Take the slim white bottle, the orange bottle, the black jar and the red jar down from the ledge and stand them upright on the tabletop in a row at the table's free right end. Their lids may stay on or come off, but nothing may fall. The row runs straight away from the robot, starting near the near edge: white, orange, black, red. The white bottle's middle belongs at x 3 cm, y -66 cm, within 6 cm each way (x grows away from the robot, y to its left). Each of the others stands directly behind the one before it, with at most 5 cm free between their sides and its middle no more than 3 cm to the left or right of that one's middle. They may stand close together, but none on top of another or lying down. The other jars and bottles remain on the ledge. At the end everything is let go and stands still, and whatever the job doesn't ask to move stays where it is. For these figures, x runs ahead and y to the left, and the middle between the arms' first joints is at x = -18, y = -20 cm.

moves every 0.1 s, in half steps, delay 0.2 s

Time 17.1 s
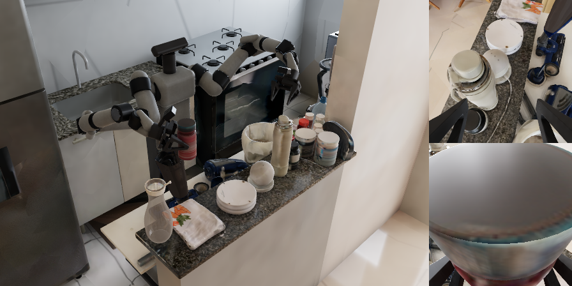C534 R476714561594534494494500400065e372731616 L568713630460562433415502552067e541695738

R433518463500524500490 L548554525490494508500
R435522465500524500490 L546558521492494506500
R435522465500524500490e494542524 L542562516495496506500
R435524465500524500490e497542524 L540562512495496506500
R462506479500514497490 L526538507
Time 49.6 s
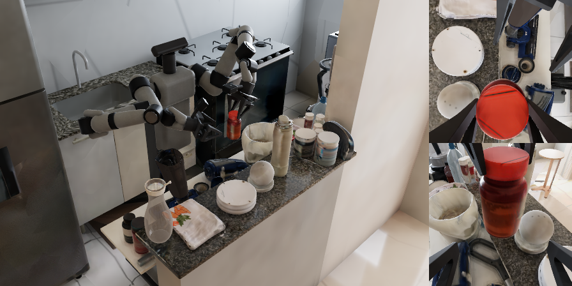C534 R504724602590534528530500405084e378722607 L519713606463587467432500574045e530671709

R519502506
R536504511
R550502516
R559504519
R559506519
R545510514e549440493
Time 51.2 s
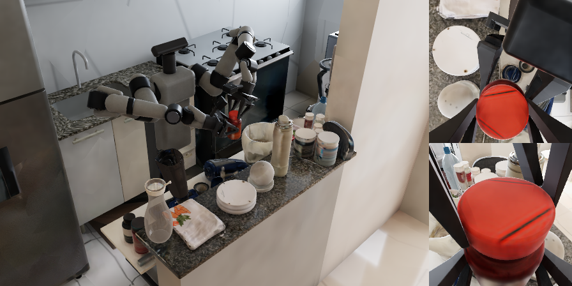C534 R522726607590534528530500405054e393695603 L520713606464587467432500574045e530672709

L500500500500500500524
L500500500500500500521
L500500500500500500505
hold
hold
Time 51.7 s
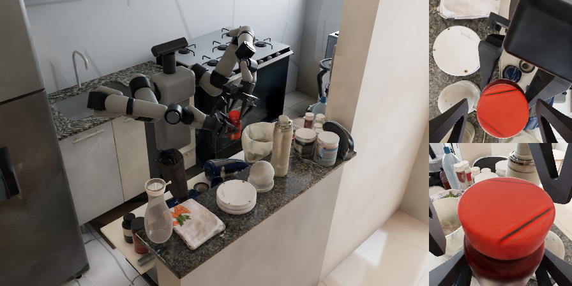C534 R522726607590534528530500405054e392696603 L520713606464587467432500574067e530672709

hold
R488498492 L504490504499498499500
R478496485500502500490 L509478508497496500500
R459492474500504500490 L522466520494490500500
R445488469500504500490 L534460528493484499500
R459488474 L526468521494488497500
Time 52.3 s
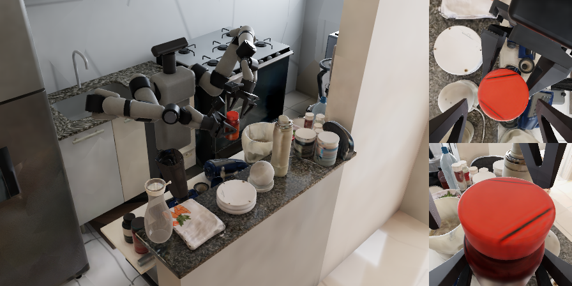C534 R517725605590535526528500404053e388702603 L521710608463586464430500572068e531672712

R461486475501504496490 L529484524494486497500
R449490470500504500490 L541490532493482496500
R439486460501506499490 L549484539491478498500
R463486475 L534486523494486497500
R462488473501504496490 L534496525494486497500
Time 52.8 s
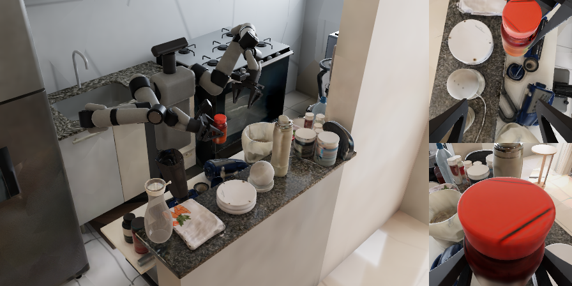C534 R504723597591536523524500403053e379719607 L529704615470584454421504561068e533675721

R449494470 L546506536491480498500
R439488458500506497490e476542535 L556502546489476498500
R463494472e483514525 L537500528493486499500
R465508482506502503490 L532502527493486499500
R455514478506500505490 L544506535491480498500
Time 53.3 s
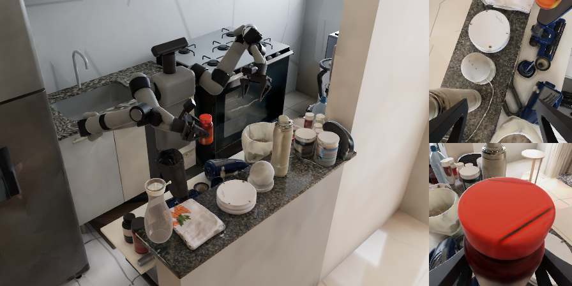C534 R492717587593532515517496402053e374731613 L538703623477580445413509549068e536681731

R439494458503506500490 L554502544489476498500
R460490472 L535500527493486499500
R461496478500504500490 L531502528494486497500
R446502473500506500490 L541504535493480496500
R435496462500510497490 L552502544489476498500
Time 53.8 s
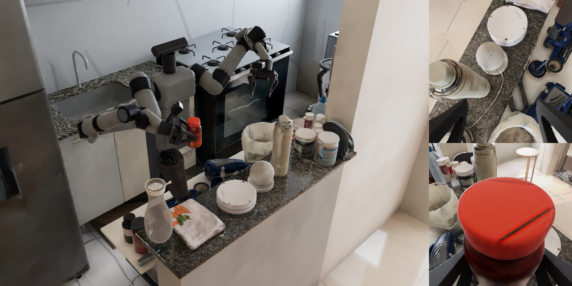C534 R482720583592535516517500401053e371737619 L548704631487577438407512535068e538690739

R433504463501512499490e485522535 L552500544489478498500
R433510469501512501490e483522536 L552504544490478499500
R433516469501514501490 L552504544490476499500
R434520472503516500490 L552504544490476499500
R432518473501516499490 L552504544489478498500
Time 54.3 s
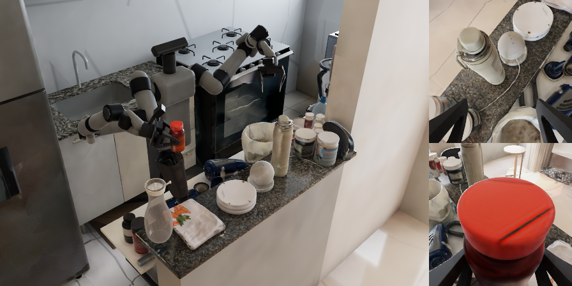C534 R466720574594534505505500400053e368743626 L561704642501571429402515514068e538700747

R432518473500516500490 L552506544490478496500
R458514484501510501490 L530506527496486499500
R457512485503510500490 L531504525494486500500
R445514480501512501490e505530521 L541502535491480498500
R429516471500518500490e508536527 L553504546490476499500
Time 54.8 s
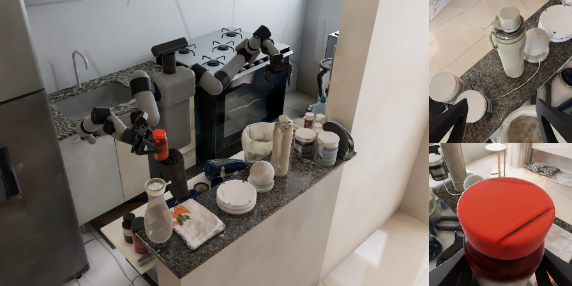C534 R453724568594534494494500400053e367749634 L570705651512566426401516498068e538710751

R458506484500510497490 L534504528494486500500
R463510488501508499490 L531506528494486497500
R447516481500512500490 L540506536493480496500
R429522474500516500490 L550512546490476499500
R457512485500510500490e512524511 L531510525494486500500
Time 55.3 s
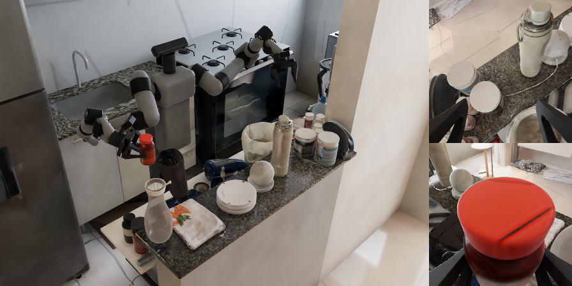C534 R438727563592535482480501402053e368755639 L581705660526560424403517480068e536718754

R466518490500508500490e515528511 L525518526493484499494
R458522489499510499490 L531530534491478498494
R446534486500512500490 L531540537490478499500
R449546491500510500490 L526550531492480500500
R456556495500510500490e516536536 L521556527490480499500
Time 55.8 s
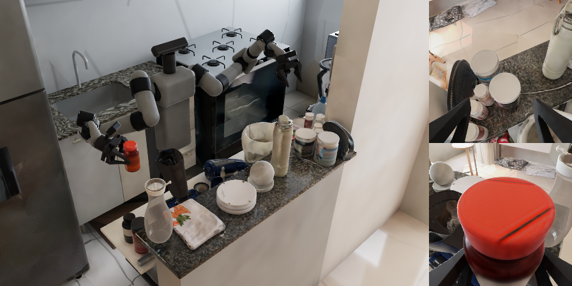C534 R425733559589534470469500405053e369760646 L590712669540555426409515462062e533728758

R459560498501510499490e523540534 L518562527490480499500
R465558500501508499490 L517566529490480499500
R465556503499506499490 L515568528492480500500e457544523
R466564504500506500490e524534536 L515572528490480502500e456540525
R480548504e528530517 L509546517496488502500
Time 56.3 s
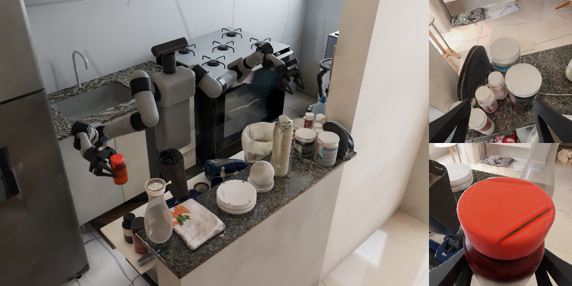C534 R413745557586534461459499409053e372767655 L595725676554547430417513445062e525741762

R483538504499502499490 L508544515494488500500
R482542502496502502490 L514550521491482498500
R465562503500508500490 L515574528490478502500
R476548503e526524516 L511552521496486502500
R477544501500506500490e530526511 L506536514494488500500
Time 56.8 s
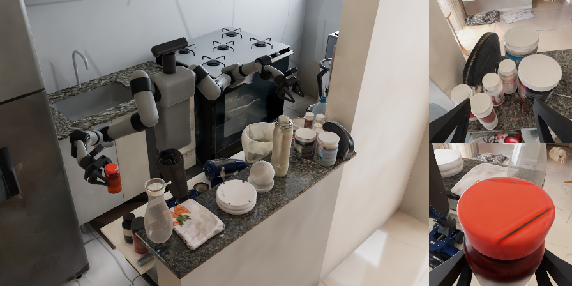C534 R406759558584534457455500411053e376772662 L598739682564542436427508432062e516749765

R479548502499504499490 L509540517491482498500
R473564503500504500490 L509554519492478500500e469544493
R476572505500506500490 L507548520493480502500e474546487
R488576508500506500490e538526521 L506522511490482499500
R496566507e540526515 L507504507491484495500
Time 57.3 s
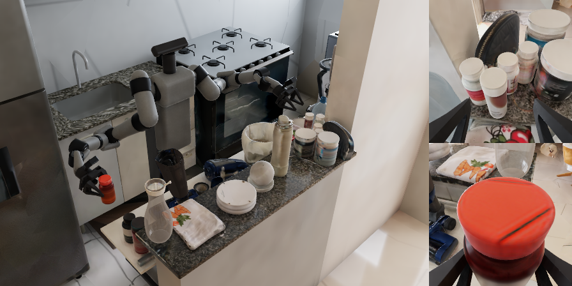C534 R399773558581534451448499414053e382777667 L600752687572541444438503422062e510757766

R512558508499502499490 L500508500494490497500
R526558510 L499504499496492499500e492528482
R529560513 L499500499496494499500e494538471
R515538508e533516506 L498494496
R514530505e535518500 L501492496
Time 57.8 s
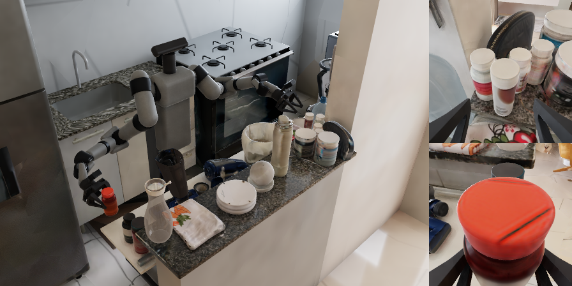C534 R401789561579534449446500416053e389781672 L601754689578537449446500416062e507763763

R526526504 L500496494
R527526506 L498496493e502516483
R523522505 L498498493e500520479
R517518502e523510499 L498496496
R514514502e524510497
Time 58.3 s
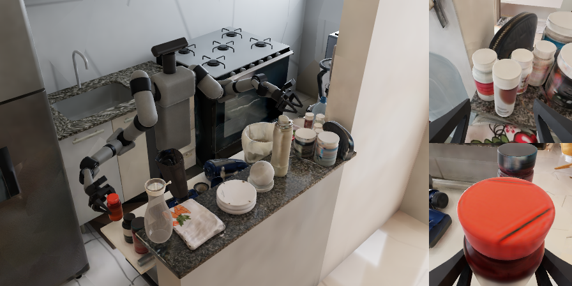C534 R404796562579534449445500416053e395784674 L601752689579535450447500415062e506766760

R514510502
R517508502 Le499520477
R517512502 Le499524475
R516514504
R511510502e517506496
